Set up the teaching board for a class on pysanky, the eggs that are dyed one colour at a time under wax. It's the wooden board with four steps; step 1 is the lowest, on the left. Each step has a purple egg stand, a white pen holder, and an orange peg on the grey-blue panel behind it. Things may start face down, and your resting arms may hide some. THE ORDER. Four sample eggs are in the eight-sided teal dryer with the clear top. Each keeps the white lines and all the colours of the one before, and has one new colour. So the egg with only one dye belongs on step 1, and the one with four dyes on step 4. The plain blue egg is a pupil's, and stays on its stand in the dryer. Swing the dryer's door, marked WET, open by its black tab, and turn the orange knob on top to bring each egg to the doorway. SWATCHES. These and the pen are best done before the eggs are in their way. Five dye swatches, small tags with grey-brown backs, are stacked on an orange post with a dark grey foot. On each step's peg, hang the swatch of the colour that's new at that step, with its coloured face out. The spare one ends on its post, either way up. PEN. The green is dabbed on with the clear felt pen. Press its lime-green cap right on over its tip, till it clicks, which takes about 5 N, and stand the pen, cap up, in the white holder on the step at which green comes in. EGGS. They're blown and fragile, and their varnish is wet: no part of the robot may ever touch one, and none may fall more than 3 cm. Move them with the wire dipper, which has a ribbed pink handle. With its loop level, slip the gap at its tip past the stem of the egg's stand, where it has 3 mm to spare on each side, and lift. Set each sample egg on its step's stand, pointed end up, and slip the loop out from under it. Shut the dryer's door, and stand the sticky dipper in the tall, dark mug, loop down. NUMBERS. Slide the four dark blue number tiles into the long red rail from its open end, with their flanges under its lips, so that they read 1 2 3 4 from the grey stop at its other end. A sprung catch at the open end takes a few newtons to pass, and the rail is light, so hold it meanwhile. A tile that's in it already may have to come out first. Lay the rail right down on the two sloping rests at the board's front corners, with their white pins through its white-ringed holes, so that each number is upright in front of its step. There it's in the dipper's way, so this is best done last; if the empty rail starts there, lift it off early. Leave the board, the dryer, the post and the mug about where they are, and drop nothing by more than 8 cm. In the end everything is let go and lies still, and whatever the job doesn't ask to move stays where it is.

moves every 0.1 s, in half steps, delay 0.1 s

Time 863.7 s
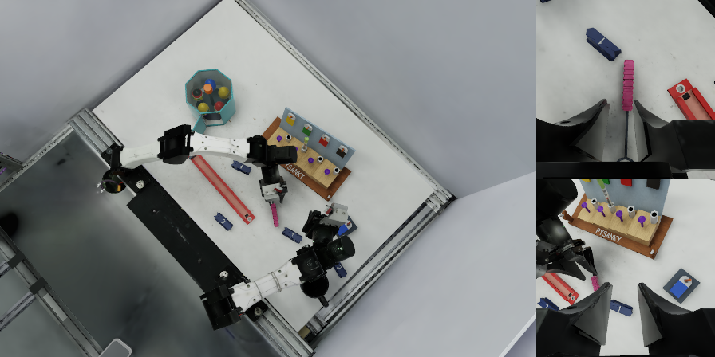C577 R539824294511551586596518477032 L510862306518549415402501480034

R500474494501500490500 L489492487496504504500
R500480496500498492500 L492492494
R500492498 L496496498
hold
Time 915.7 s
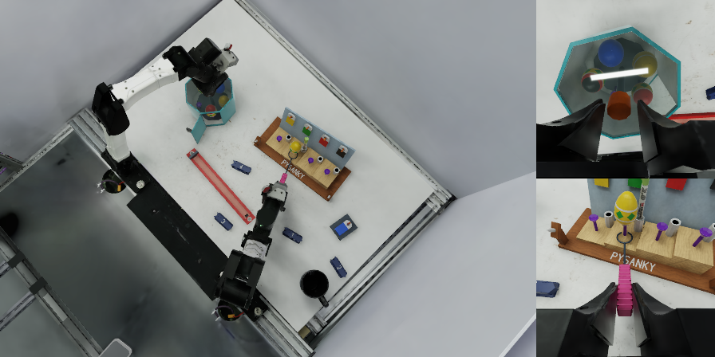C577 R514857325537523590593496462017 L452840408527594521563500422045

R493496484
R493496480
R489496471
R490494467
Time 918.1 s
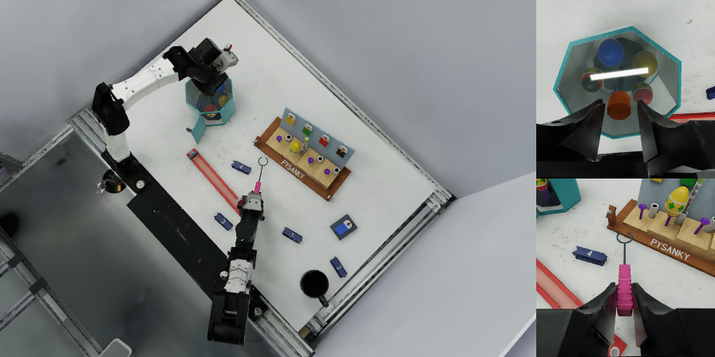C577 R491853318519523595598494482017 L452841408526594521563500422045

R442474543498484506490
R442478543498484506490
R440476543496484506490
R423472552498478506490
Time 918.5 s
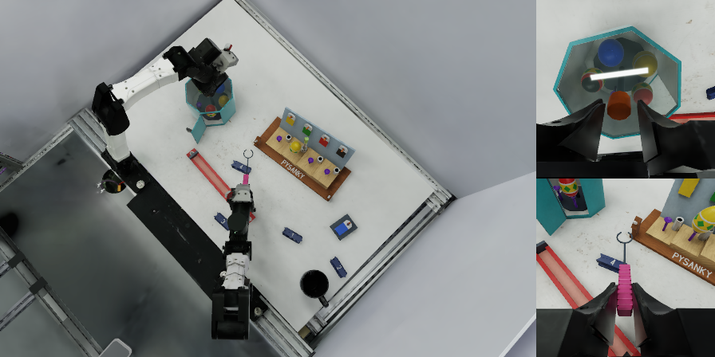C577 R481851324508524597600494493017 L452841408526594521563500422045

R438472543498482506490
R440476545498484506490
R437480549498482506490
R435480551498482506490
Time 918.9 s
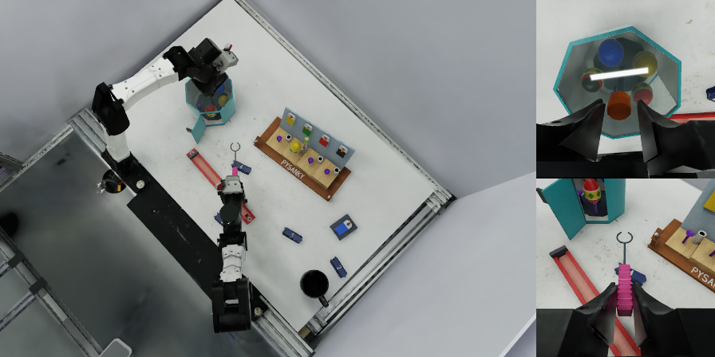C577 R472848330499525597600494502017 L452841408526594521563500422045

R437482557500482506490
R441484561500484506490
R448490567500486506490
R456494570502490506490
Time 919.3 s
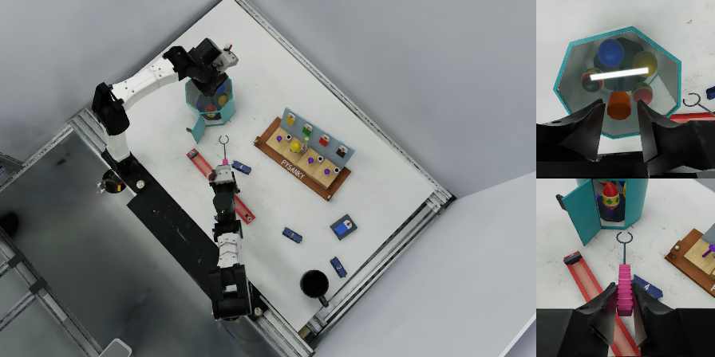C577 R465849338492527596599495510017 L452841408526594521563500422045

R467496564504492506490
R473494563506494506490
R475488561510496507490
R475482557510496507490
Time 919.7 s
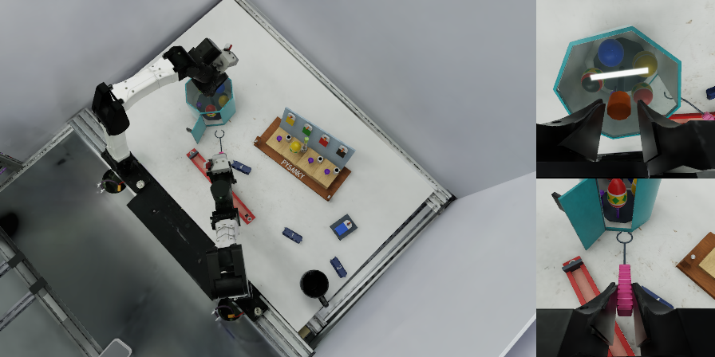C577 R462854346490531595599495512017 L452841408526594521563500422045

R480476543512496507490
R480474539510496507490
R480474537510496505490
R480476537510496505490
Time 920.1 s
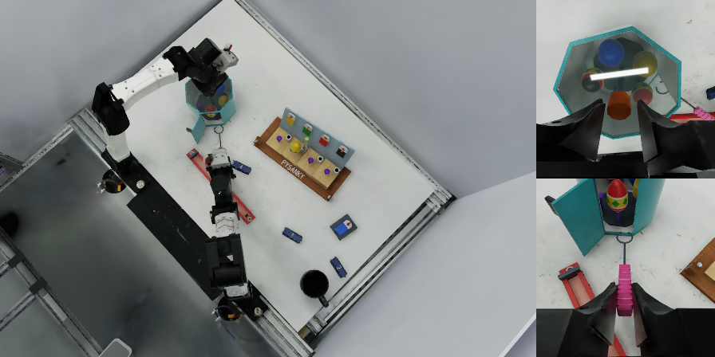C577 R461856350489530595599496513017 L452841408526594521563500422045

R480480533510498505490
R480480531508498504490
R480478529508498504490
R482474531510498505490
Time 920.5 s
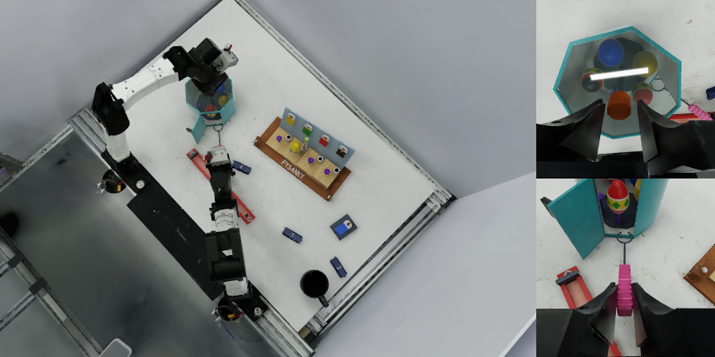C577 R460857353489530595599496513017 L452841408526594521563500422045

R484476529508498504490
R487476527508498504490
R487474525508498504490
R487472521508498504490
